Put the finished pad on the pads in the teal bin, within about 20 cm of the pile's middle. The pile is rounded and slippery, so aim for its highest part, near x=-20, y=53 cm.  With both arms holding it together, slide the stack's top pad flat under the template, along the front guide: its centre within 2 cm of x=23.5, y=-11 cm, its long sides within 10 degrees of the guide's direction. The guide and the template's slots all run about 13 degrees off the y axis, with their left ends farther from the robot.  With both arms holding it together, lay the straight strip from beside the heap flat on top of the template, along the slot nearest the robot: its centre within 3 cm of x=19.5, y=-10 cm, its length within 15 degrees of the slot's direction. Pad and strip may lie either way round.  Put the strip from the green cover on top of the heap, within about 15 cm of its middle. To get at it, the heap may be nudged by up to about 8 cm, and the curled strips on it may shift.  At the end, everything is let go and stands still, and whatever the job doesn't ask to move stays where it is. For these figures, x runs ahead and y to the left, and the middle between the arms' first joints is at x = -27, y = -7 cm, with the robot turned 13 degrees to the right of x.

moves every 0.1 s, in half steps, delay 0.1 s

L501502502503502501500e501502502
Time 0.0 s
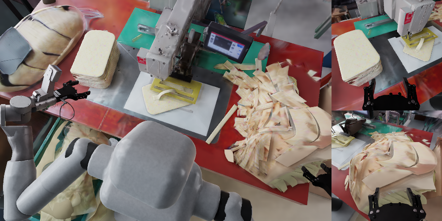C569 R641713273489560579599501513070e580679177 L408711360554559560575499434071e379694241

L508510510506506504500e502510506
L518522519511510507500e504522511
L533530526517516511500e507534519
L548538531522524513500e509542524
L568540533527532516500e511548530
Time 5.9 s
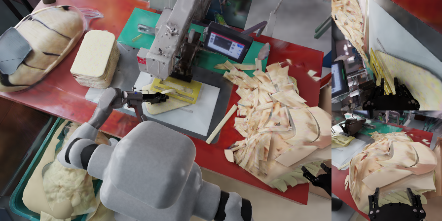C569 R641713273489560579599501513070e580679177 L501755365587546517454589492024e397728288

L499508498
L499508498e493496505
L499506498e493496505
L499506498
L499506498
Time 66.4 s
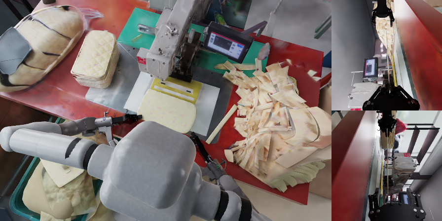C569 R527743312447500585500400500070e595698199 L471746338599499517500600500003e367686296

hold
hold
hold
hold
hold
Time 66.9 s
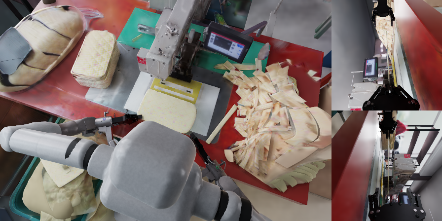C569 R527744312447500585500400500070e595698200 L471746338599499517500600500003e367686296

hold
R498502505500500500491
R493504511500500500491
R493506515500500500486
R495506515500500500490
R498506511500500500494
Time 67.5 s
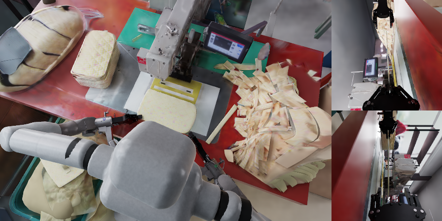C569 R526744314447499585500400499055e594700200 L471746338599499517500600500003e367686296

R497506510498500501490
R497506510498500501491
R498504511500500500494
R498504507
R498504507500500500491
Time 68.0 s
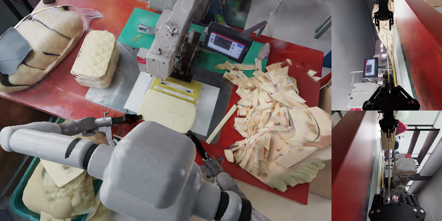C569 R525745316447499585500400499045e592703201 L471746338599499517500600500003e367686296

R496506508498500501491
R497506510499500498494
R496506508
R496504508500500500489
R496504508498500501489
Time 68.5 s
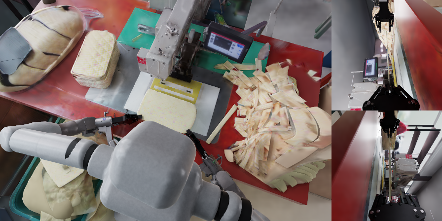C569 R524745318447499585500400499033e591705201 L471746338599499517500600500003e367686296

R497504510498500501493
R495504510500500500489
R495504508500500500490
R496504508500500500493
R498504505500500500482
